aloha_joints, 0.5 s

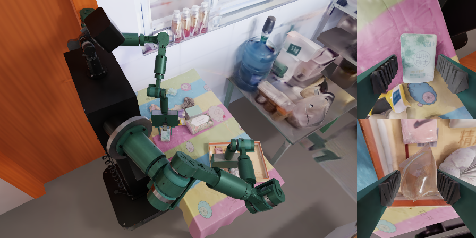R joints -50 53 26 -87 52 77 -4, 378 -308 40, 2 3 -100, 90 -44 1, 54. L joints 6 94 46 -98 -70 34 -12, 204 57 33, -10 -17 -98, -88 47 1, 62. Camera -75 -649 1230, 27 52 -81, 89 -46 0
[0.113, 1.647, 0.808, -1.708, -1.216, 0.598, -0.203, 0.78, -0.877, 0.923, 0.445, -1.516, 0.913, 1.341, -0.075, 0.68]

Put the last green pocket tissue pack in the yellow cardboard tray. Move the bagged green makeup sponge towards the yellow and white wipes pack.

[-0.024, 1.569, 0.754, -1.878, -1.262, 0.641, -0.212, 0.78, -0.784, 0.874, 0.455, -1.686, 0.989, 1.484, 0.014, 0.69]
